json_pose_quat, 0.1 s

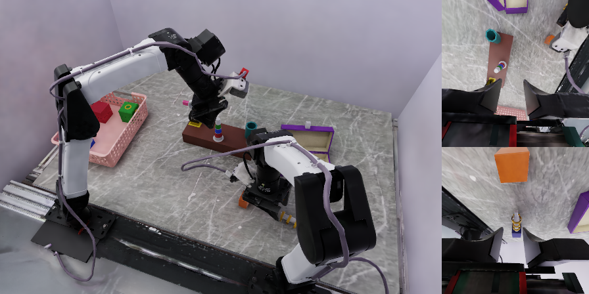R 183 -230 67, -4 -9 -99, 98 -19 -2, 47. L 332 9 205, 12 -49 -86, -98 -21 -2, 54. Camera -211 -204 799, 59 21 -78, 33 -95 -1
{"right": {"position": [0.183, -0.230, 0.067], "rotation": [0.024, 0.771, 0.635, -0.044], "gripper": 0.047}, "left": {"position": [0.332, 0.009, 0.205], "rotation": [0.158, 0.749, -0.609, 0.208], "gripper": 0.054}}

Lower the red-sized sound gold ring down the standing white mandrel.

{"right": {"position": [0.187, -0.232, 0.064], "rotation": [0.030, 0.762, 0.645, -0.041], "gripper": 0.046}, "left": {"gripper": 0.055}}
